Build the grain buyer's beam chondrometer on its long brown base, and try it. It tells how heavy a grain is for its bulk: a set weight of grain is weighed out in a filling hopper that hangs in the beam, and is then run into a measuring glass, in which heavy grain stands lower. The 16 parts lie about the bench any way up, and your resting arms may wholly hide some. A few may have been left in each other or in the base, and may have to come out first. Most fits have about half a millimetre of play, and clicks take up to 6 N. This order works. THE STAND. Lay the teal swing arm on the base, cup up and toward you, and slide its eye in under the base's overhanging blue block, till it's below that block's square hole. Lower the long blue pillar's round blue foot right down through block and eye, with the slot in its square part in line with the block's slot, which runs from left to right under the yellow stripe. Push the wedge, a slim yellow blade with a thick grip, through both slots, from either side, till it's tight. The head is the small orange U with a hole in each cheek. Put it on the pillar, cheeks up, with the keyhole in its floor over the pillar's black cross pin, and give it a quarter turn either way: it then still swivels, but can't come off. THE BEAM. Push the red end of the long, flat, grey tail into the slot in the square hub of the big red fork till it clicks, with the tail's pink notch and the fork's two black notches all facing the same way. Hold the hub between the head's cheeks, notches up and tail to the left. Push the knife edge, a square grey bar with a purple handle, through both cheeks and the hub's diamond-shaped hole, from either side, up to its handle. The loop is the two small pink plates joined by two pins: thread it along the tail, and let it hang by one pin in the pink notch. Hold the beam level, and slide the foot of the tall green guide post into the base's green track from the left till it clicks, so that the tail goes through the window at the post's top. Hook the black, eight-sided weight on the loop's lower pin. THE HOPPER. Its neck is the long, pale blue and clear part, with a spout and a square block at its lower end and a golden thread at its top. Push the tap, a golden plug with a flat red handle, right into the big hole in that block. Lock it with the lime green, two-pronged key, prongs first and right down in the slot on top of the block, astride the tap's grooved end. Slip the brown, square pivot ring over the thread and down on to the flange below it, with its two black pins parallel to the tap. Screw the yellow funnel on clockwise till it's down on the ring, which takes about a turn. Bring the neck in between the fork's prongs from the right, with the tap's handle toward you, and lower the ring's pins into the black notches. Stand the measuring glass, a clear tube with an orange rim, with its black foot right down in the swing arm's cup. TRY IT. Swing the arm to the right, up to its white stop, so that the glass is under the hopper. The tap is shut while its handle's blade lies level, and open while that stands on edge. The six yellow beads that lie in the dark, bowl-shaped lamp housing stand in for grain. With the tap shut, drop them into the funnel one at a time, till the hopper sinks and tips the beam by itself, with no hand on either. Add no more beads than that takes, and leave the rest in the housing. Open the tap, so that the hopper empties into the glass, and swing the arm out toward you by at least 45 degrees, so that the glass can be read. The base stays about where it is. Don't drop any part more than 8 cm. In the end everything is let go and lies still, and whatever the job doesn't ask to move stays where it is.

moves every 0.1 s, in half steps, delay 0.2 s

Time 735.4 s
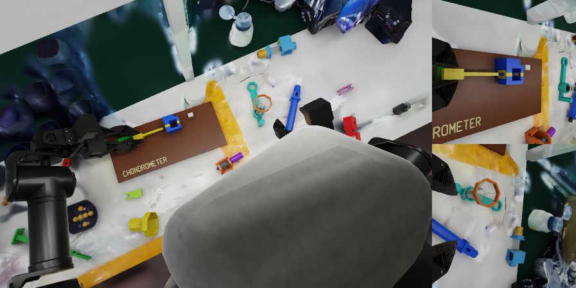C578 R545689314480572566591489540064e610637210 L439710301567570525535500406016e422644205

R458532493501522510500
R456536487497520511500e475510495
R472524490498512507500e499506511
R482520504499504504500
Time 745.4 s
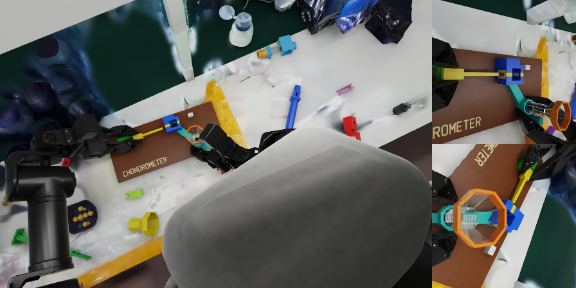C578 R481712300443572539557501582034e596652249 L439710301567570525535500406016e422644205

R500500500499498498514
R500500500499498498512
R498500501500500500510
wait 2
R504504499
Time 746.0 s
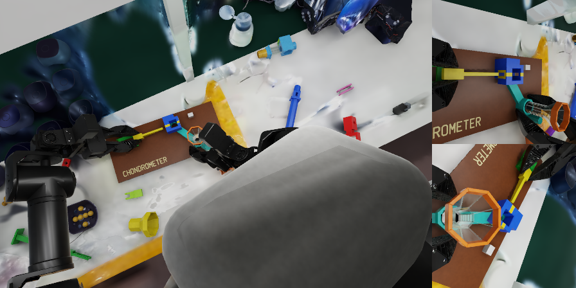C578 R481711300443572539557501582044e595652250 L439710301567570525535500406016e422644205

R502502499
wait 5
R519478488500500500508
R536454476500500500508
R539442477501492497506
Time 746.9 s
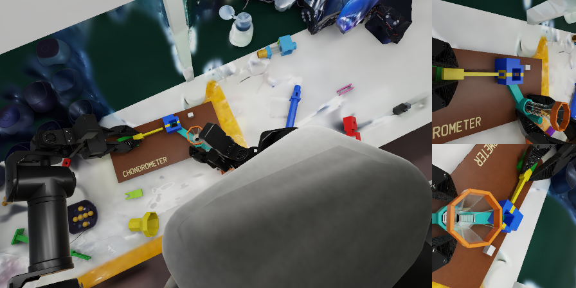C578 R481711299443573539557501582045e596652250 L439710301567570525535500406016e422644205

R534440483502484493500
R527436498507476489500
R521432506508468487500
R520430508508466485500
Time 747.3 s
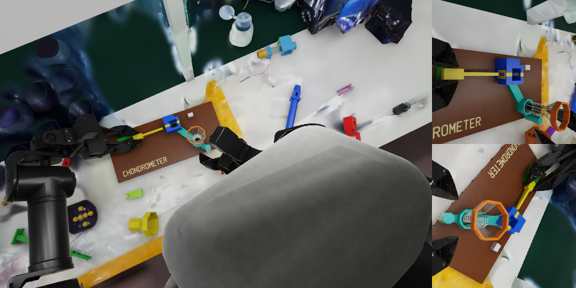C578 R489701294444576533549498587052e602649251 L439710301567570525535500406016e422644205

R519428513508468487500
R516428512508468487500
R520430510508468487500
R524430517510466484500e503402654
